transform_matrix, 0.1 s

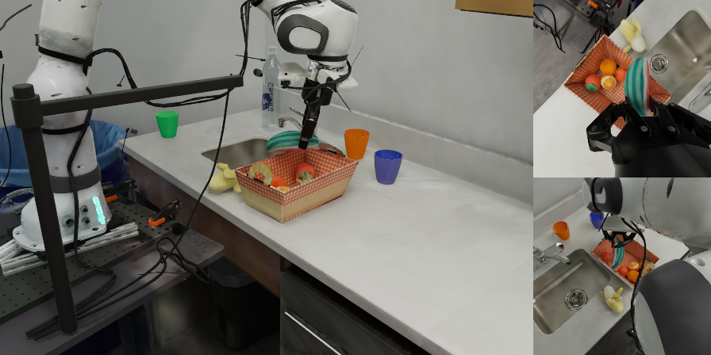R 455 -325 154, -6 25 -97, 82 56 9, 43. Camera -540 -1071 608, 69 60 -41, 66 -75 0
matrix: -0.562 0.825 -0.063 0.455 0.792 0.558 0.248 -0.325 0.240 0.089 -0.967 0.154; gripper: 0.043

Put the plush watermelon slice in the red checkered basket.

matrix: -0.589 0.805 -0.065 0.465 0.768 0.584 0.263 -0.345 0.250 0.105 -0.963 0.152; gripper: 0.004
